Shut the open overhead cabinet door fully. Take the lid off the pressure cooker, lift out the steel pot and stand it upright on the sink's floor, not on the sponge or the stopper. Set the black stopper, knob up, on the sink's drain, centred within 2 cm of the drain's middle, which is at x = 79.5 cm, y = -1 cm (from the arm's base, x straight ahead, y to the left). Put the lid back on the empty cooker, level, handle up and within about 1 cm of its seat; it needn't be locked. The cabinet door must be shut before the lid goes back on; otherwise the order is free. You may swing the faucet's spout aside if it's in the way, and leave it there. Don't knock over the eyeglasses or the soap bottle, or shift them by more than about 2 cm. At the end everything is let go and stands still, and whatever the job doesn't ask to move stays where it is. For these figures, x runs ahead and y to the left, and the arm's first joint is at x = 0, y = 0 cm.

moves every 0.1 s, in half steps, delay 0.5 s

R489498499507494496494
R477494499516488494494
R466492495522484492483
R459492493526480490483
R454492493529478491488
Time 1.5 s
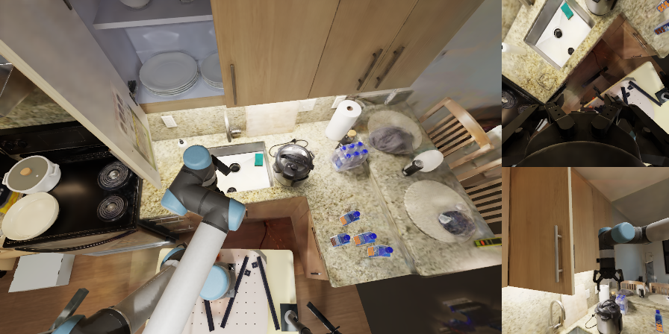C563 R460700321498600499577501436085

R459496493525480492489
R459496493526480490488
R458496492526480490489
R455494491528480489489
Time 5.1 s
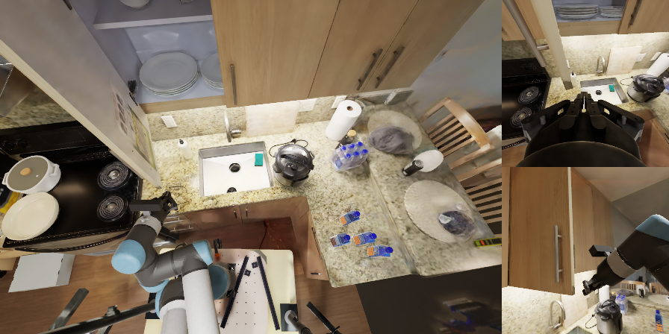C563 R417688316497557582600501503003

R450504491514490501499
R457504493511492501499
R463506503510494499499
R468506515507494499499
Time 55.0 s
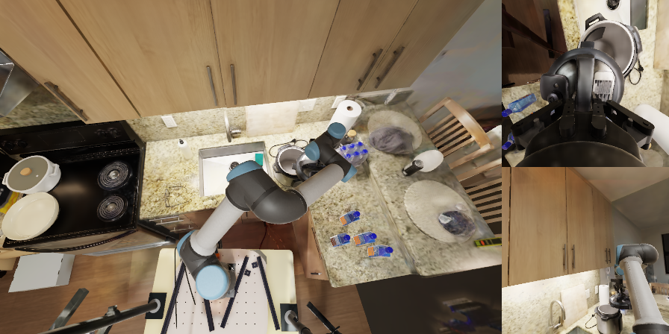C563 R598754381500600500510500600028

R535520446500520503490
R517518471498510501490
R507518483
R502518490
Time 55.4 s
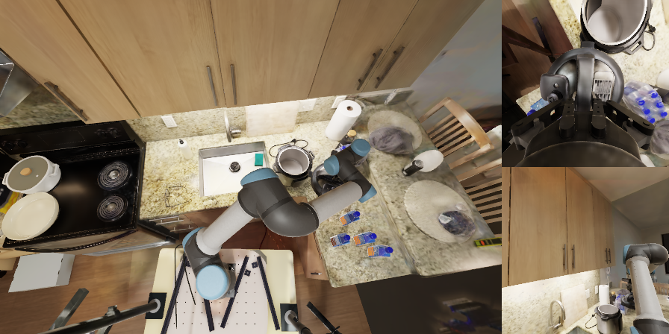C563 R617754360501600500539500592028

R501516492
R499514496
R499508498
R498504501
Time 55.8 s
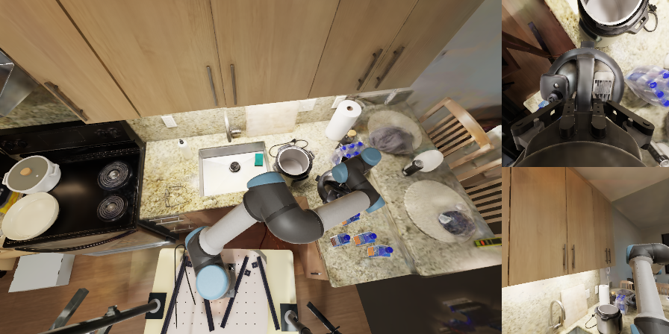C563 R622754354500600500546500589028

hold
hold
R500496503
R500496503
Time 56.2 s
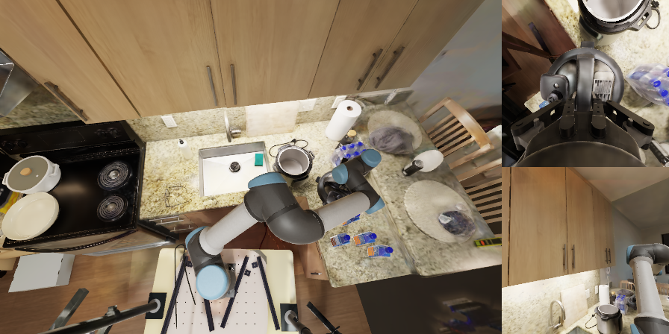C563 R622756353500600499547501588028

R500496503
R498496501
R498496501
R498496501
R498496501
R503526503
R511604506
R515704508
R510794505
R504758502
R490768495
R484722490
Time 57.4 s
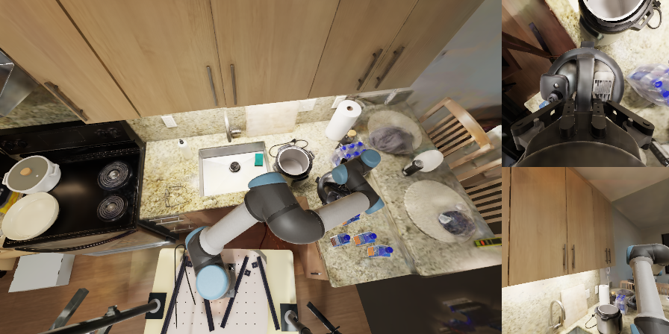C563 R622758353500600499547501588028

R484664490
R486608493
R490564495
R493536495
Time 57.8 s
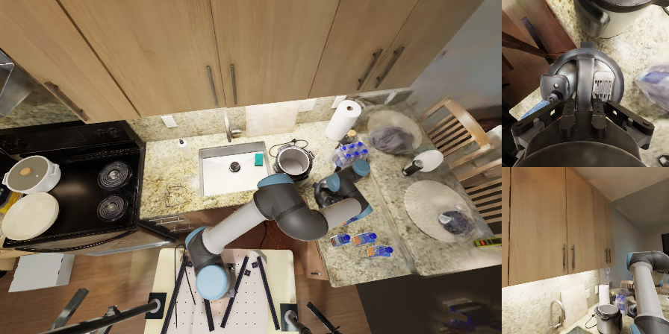C563 R624788354500600500547500588028

R495522497
R495514497
R496510498
R497506497
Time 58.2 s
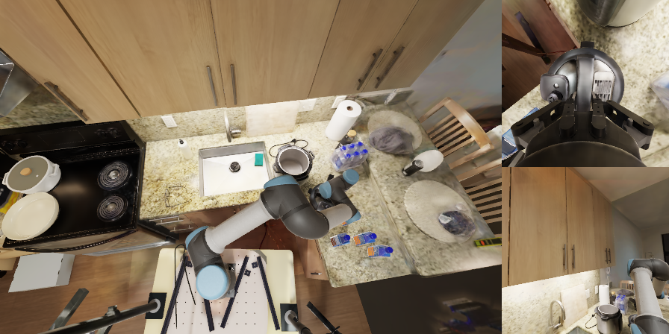C563 R622805353500600500547500588028

hold
hold
hold
hold
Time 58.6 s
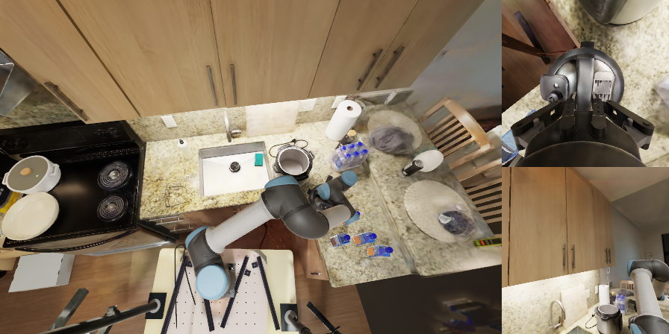C563 R622808353500600499547501588028

R503508500
R503518500
R503526500
R503532500
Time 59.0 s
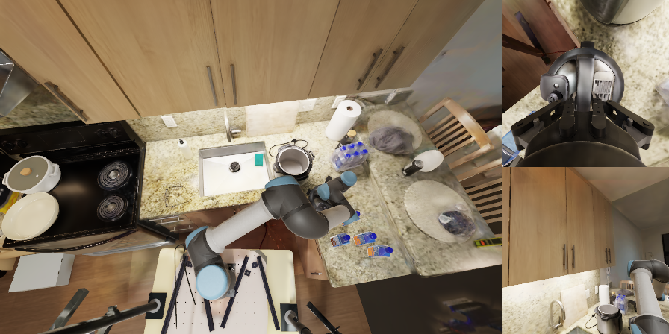C563 R621808353500600499547501588028

R504524502502500499528
R504516502502500499528
R504506502502500499528
R504502502502500499528
R504500499500500500521
R503500500500500500507
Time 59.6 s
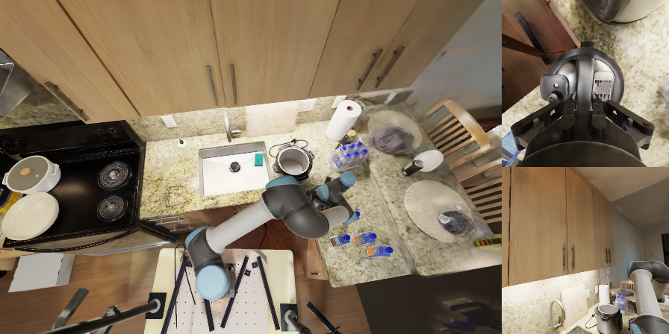C563 R621812353499600499547501588028

hold
hold
hold
hold
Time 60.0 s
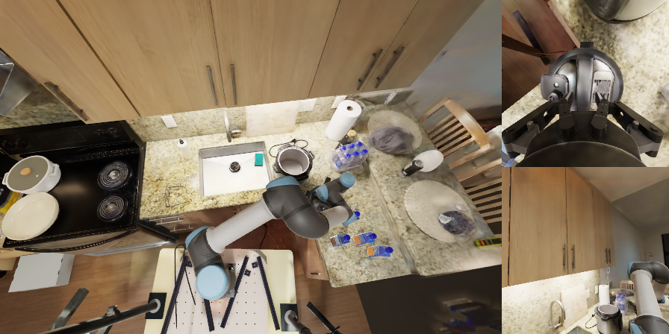C563 R621813353500600500547500588055

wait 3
R500488500
R500476500
R500464500
R502458499
R502452499
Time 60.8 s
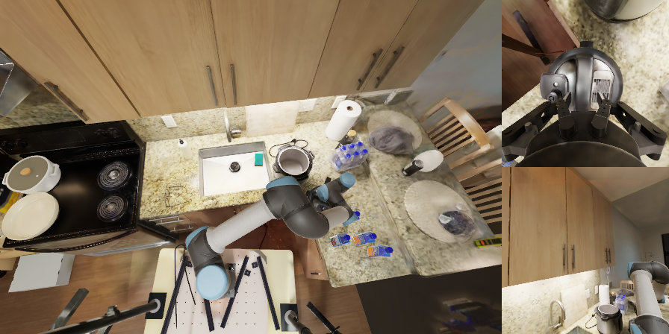C563 R621813353500600500547500588055

R503448500
R501444502
R501442502
R501450502
R500462500
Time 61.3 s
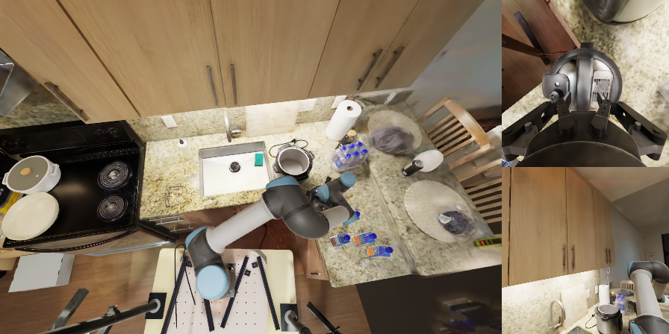C563 R621810353499600499547501588055

R500474500
R500482500
R500486500
R501488502
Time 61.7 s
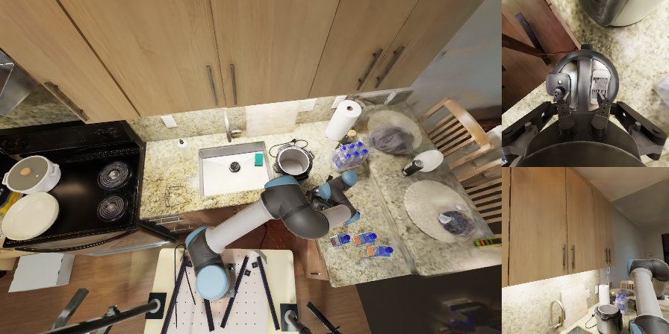C563 R621805353499600499547501588055

R501488502
R501492502
R500494500
hold
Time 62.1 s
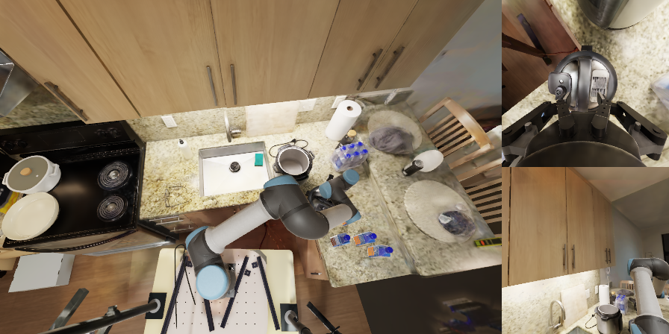C563 R621803353499600499547501588055

hold
hold
hold
hold
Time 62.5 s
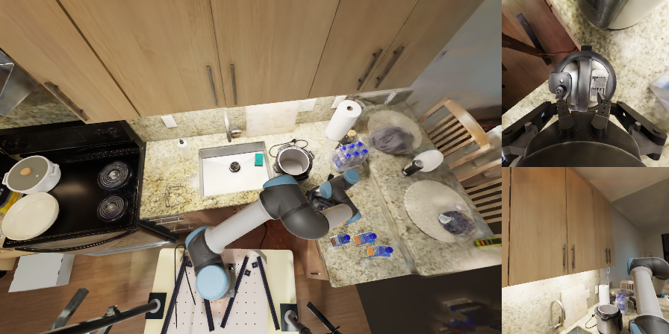C563 R622801353500600500547500588055

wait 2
R497500505500502500500
R485492519500506500500
R466478537500512500500
R444462560500520500500
R417442584500528500500
R391426603500536500500
R366414617500542500500
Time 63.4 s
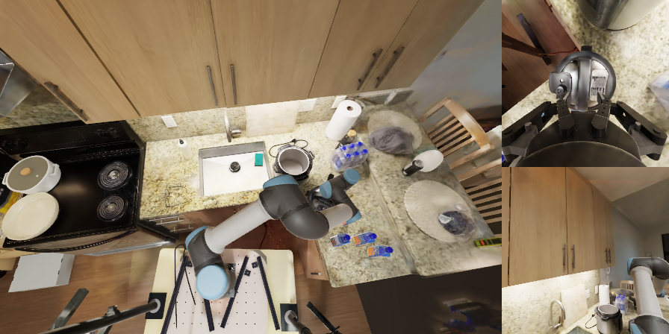C563 R621801353500600500547500588055

R346404627500548500500
R327396630500552500500
R311390631500556500500
R299388626500558500500
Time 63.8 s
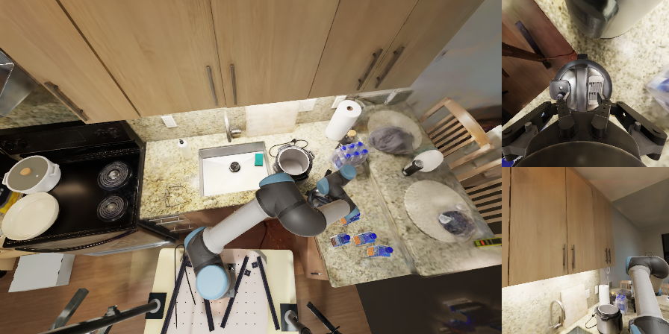C563 R614796360500600500555500584055

R342414593500544500500
R340416584500544500500
R336418577500544500500
R326416575500546500500
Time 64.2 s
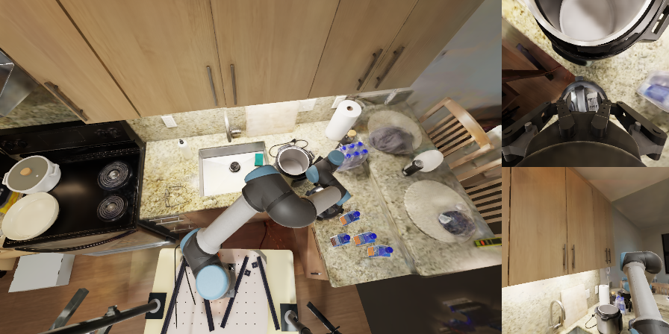C563 R596785376500600500571500571055

R321416569500546500500
R329420560500544500500
R347430547500538500500
R372442535500532500500
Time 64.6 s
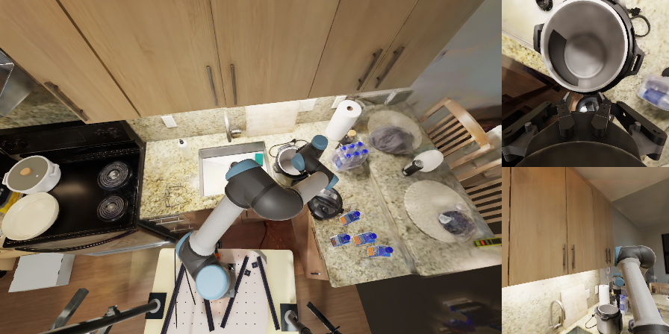C563 R576774387500600500584500555055

R405458525500524500500
R437474516500516500500
R463484509500508500500
R480492504
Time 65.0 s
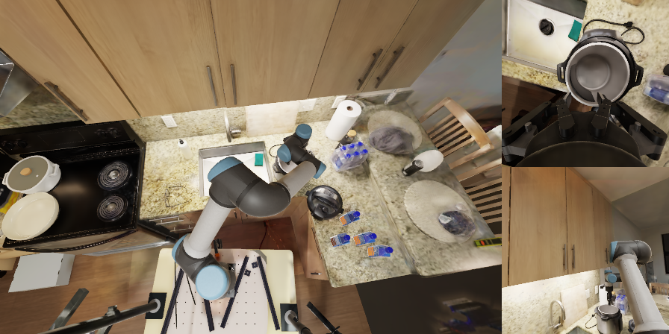C563 R556764396500600500592500538055

R489496502
R493496501
R494498502
R496498501
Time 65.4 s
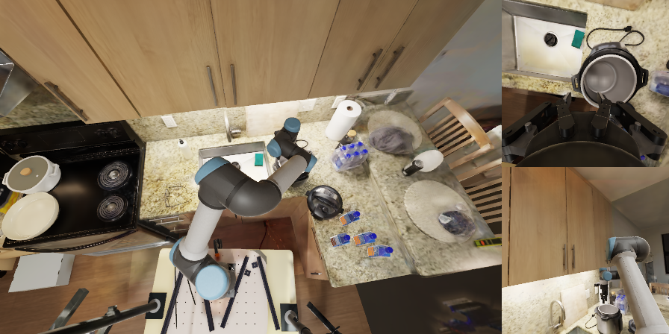C563 R545759398500600500596500529055

hold
hold
hold
hold
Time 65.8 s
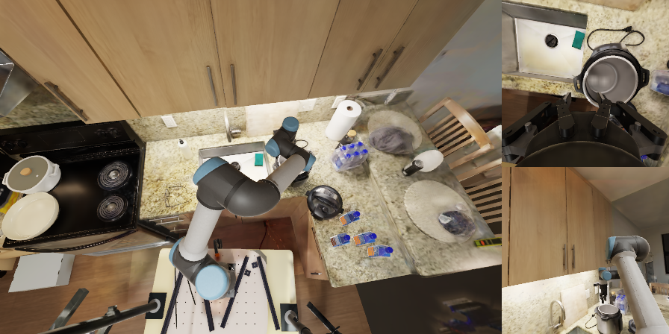C563 R544759398500600500596500529055

hold
R500512500500500500491
R500524500500500500491
R501536502500500500491
R501546502
R503546500
R502550499500500500486
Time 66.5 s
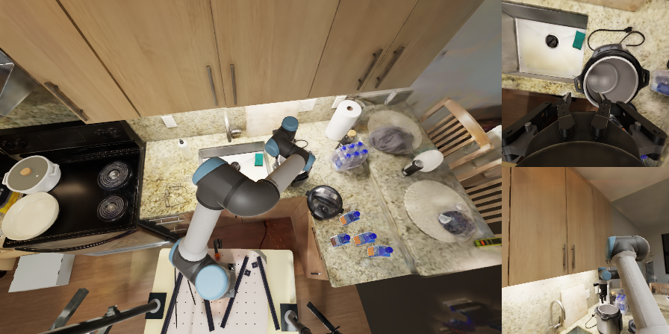C563 R544759399500600500596500529055

R502552499498500501486
R502556499498500501486
R502558499
R502560499
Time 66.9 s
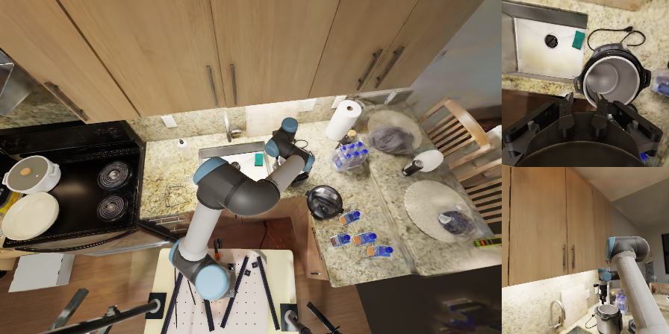C563 R544762399500600500596500529047

R502560499
R502556499
R502554499500500500495
R502550499500500500495
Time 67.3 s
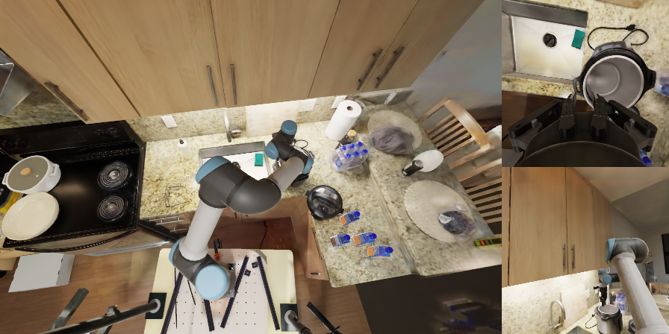C563 R544767399500600500596500529033

R502548499500500500495
R502546499
R502542499
R502536499
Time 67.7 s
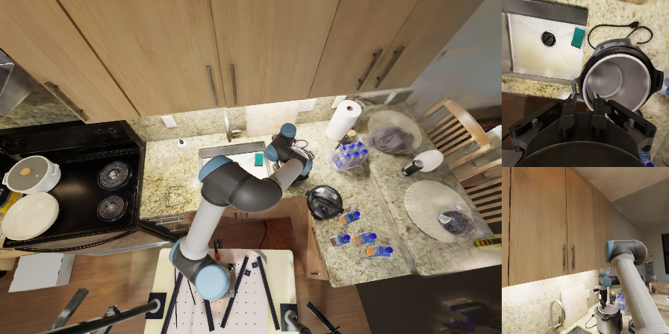C563 R544772399500600500596500529033

R502534499
R502532499
R500530497
R500530497
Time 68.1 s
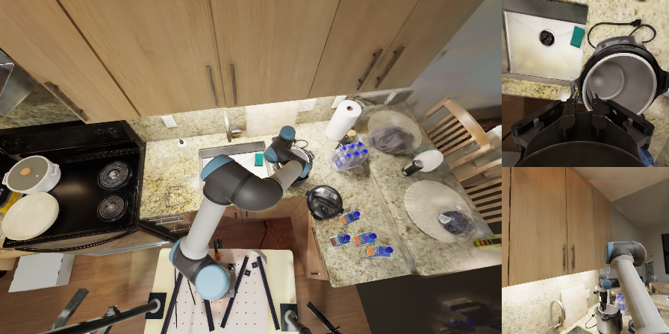C563 R544777399500600500596500529028

R500528497
R500528497
R500526497
R502524499
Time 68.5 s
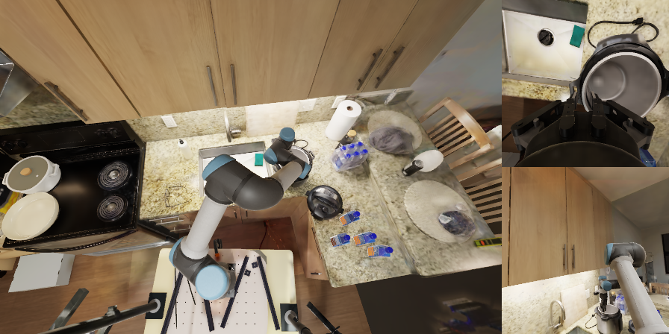C563 R544779399500600500596500529028

R502522499
R502522499
R502520499
R502520499
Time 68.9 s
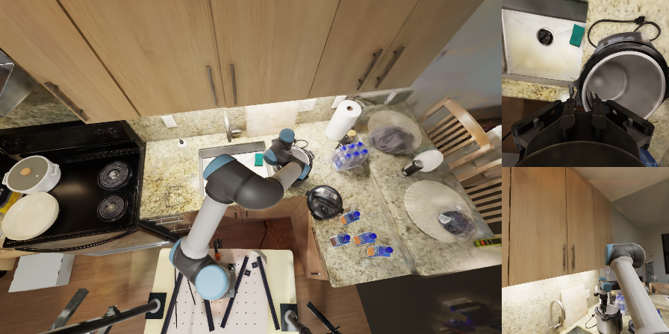C563 R544781399500600500596500529028

R502520499
R500520497
R500520497
R500520497
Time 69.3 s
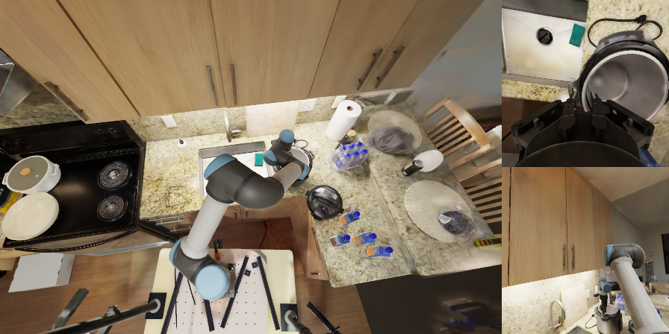C563 R544783399500600500596500529028

R500520497
R502520499
R502520499
R502520499
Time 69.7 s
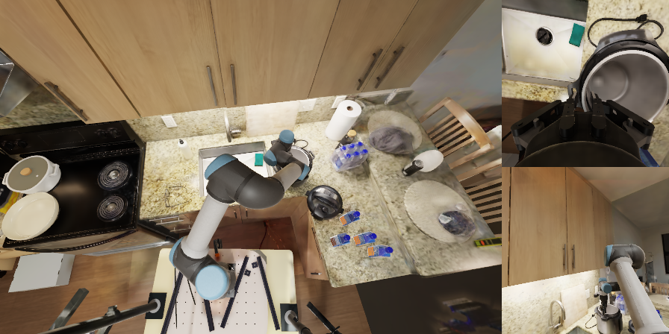C563 R544784399500600500596500529028

R502516499
R502514499
R502512499
R502512499
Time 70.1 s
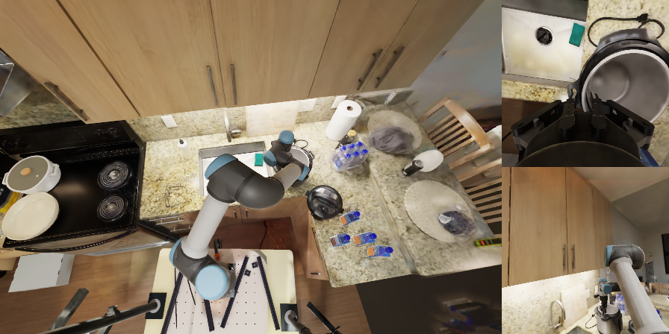C563 R544785399500600500596500529028

R502510499
R502508499
R502504499
hold
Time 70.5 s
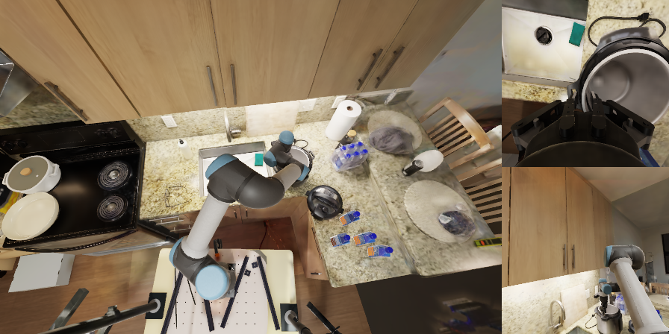C563 R544786399500600500596500529028

hold
hold
hold
R500498500500500500472
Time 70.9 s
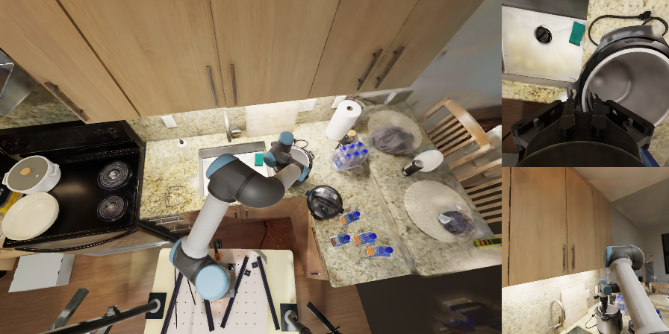C563 R544787399500600500596500529028

R500498500500500500472
R500498500500500500472
hold
R500496500500500500485
R499490496500502500488
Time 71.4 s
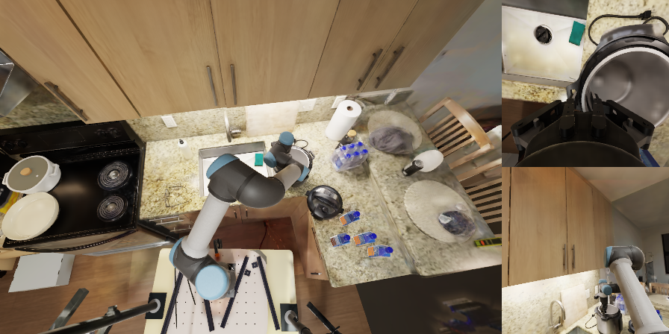C563 R544787399500600500596500529028

R499490496500502500489
R499490496500502500489
R499490496
R499492498
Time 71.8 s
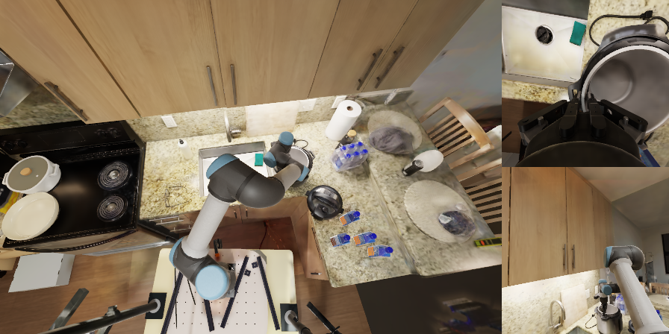C563 R543787399499600500596501529012

R499492498
R499494498
R499484498
R498474501
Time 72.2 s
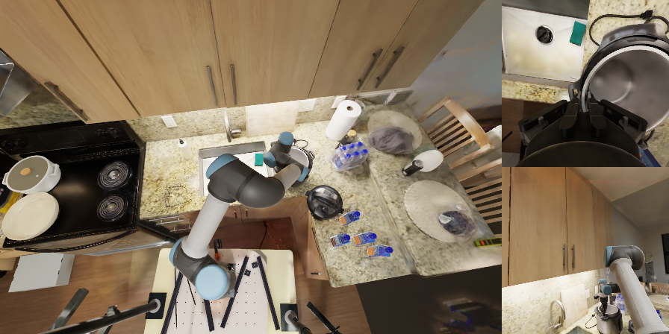C563 R543787398499600500596501528011

R498464501
R501458502
R501454502
R501464504
R501462504
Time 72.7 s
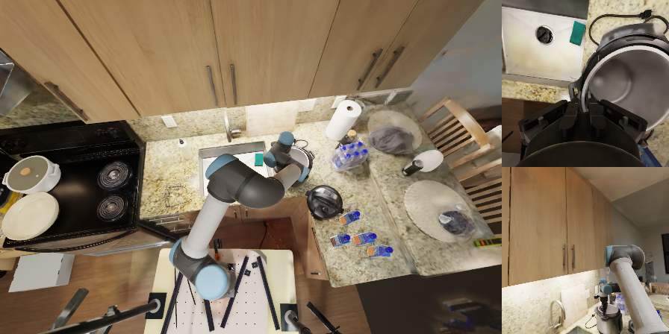C563 R543785398499600500596501528011

R501460504
R501456504
R501452504
R502450506
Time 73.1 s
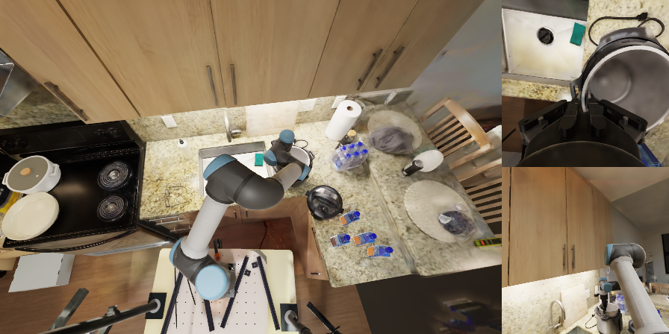C563 R543781398499600500596501528011

R502450506
R502450506
R502450506
R502450506
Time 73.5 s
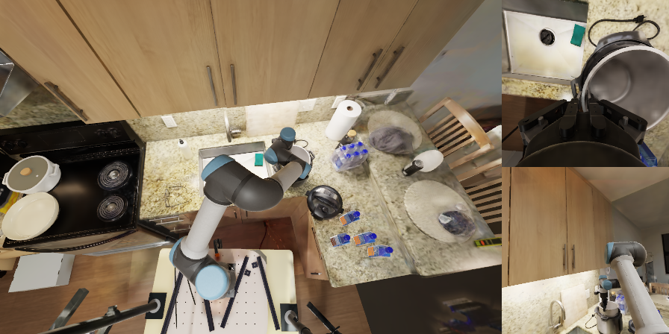C563 R544776398499600499596501528011

R502448506
R502448506
R501448507
R501446507
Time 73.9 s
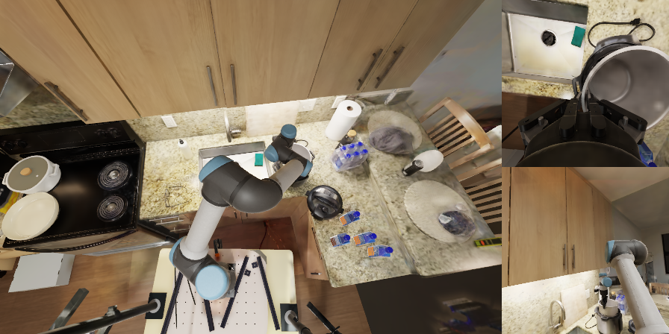C563 R544770398499600499596501528011

R501446507
R501448507
R502448506
R502448506
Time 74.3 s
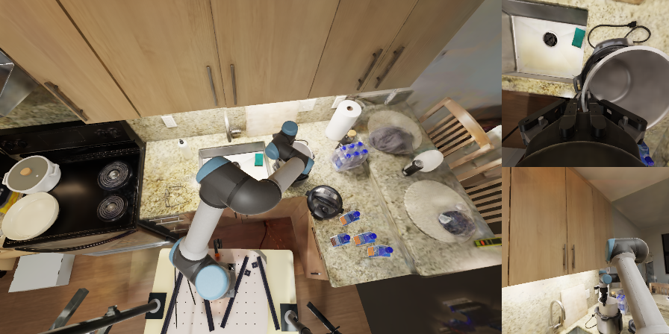C563 R544765398499600499596501528010

R502448506
R502448506
R502448506
R504448507
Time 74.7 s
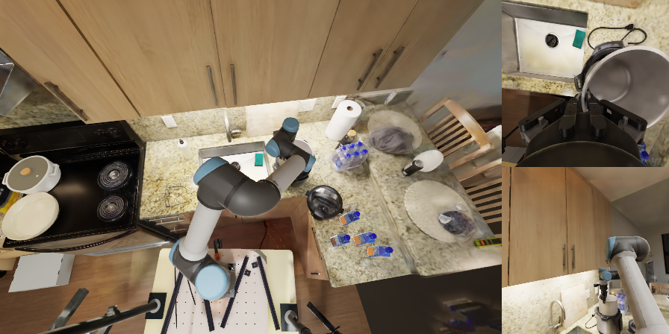C563 R544759398499600499596501528010

R504458507
R504470507
R504480507
R504488507
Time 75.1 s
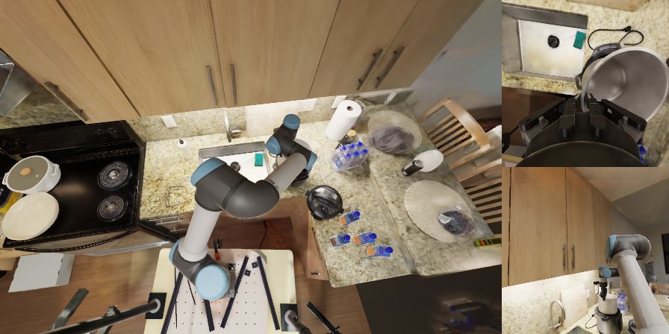C563 R544753397499600499596502528009

R504492507
R502496506
R501498504
hold
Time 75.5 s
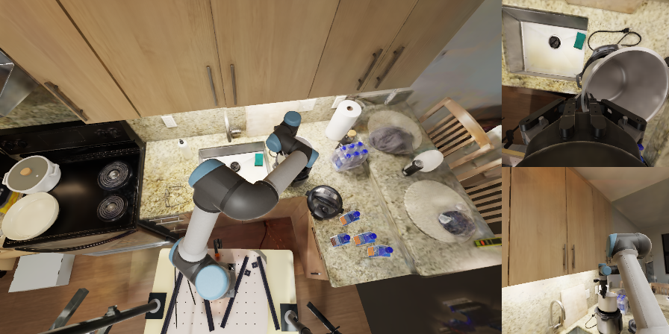C563 R544749397499600499596502528009

hold
R497504500
R497504500
R497504500
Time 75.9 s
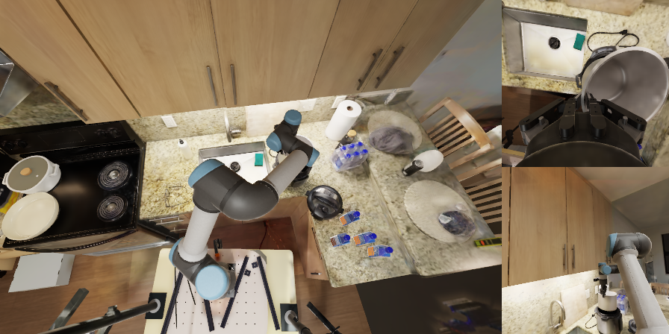C563 R544748398499600500596501528009

R499504498
R499504498
R499504498
R499504498
R459504504
R359504518
R234504521
R254500519
R180500502
R258498494
R231500475
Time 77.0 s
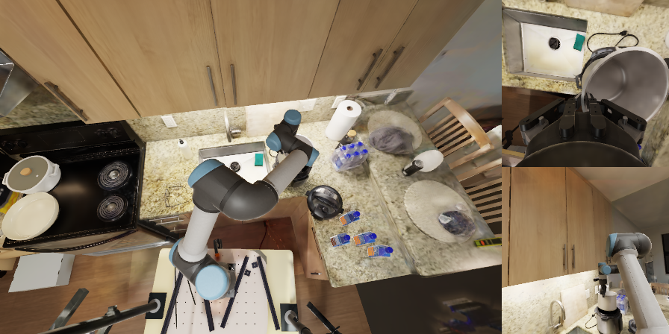C563 R542748399499600500596501528009

R266500466
R325498470
R385496478
R438496487
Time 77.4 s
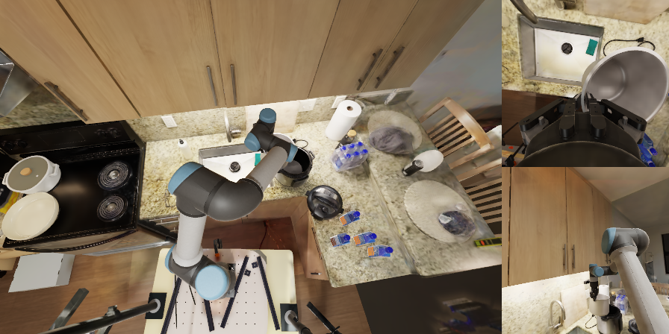C563 R508749401499600499596501528009

R471496494
R487494498
R494494500
R498494501
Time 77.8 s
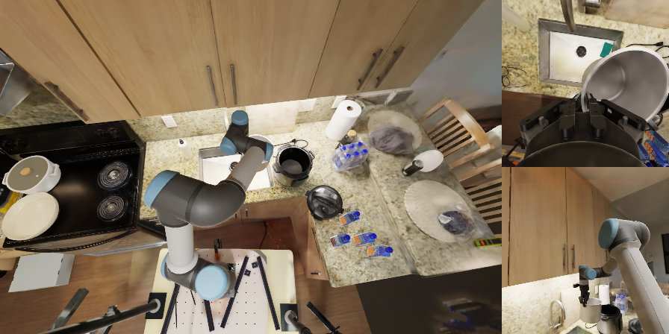C563 R482749398499600499596501528009

hold
hold
hold
hold
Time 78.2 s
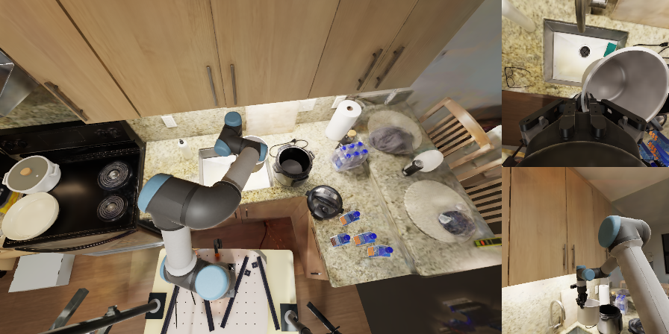C563 R479749397499600499596501528009

hold
R504518507
R507568526
R511642549
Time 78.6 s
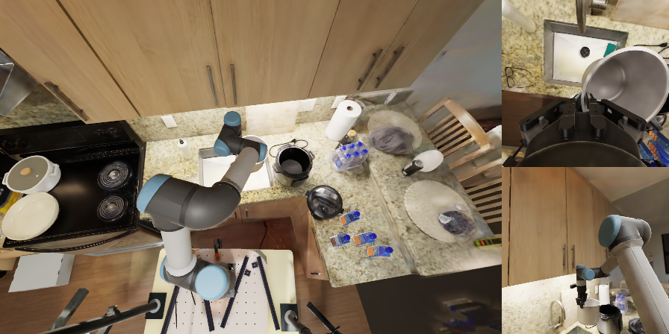C563 R479749397499600500596501528009

R513730566
R511706555
R506764553
R503704534
R497756527
R491796511
R490748504
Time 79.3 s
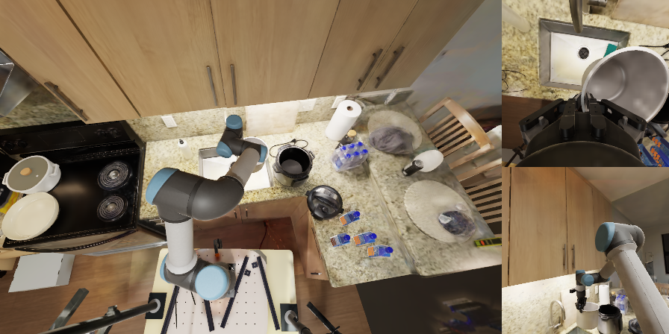C563 R480766403499600500596501528009

R484764488
R480746475
R481710472
R485652476
